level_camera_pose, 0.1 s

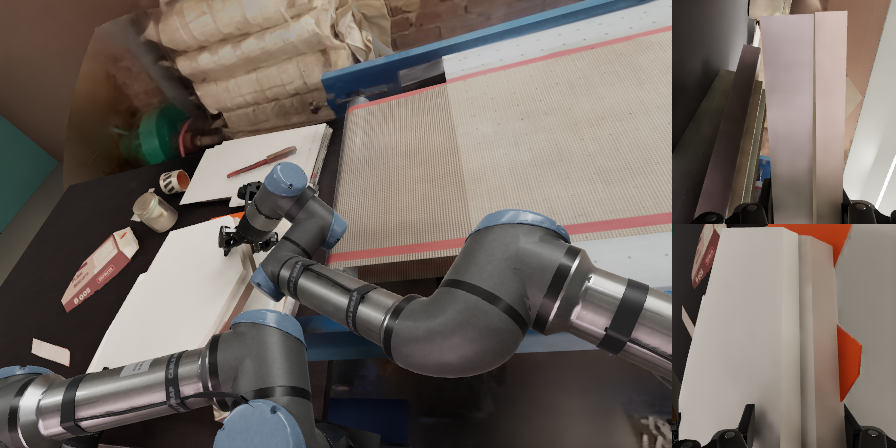R -518 680 574, -77 64 3, 63 74 21, 58. L -914 778 352, 26 -10 96, -23 -97 -4, 42. Camera 899, -27 73 63, 94 35 0
R370670394423564503563574521058 L271695338526490596477403496042

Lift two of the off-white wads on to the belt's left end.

R371669394423564503563574521018 L271694338526490596477403496002
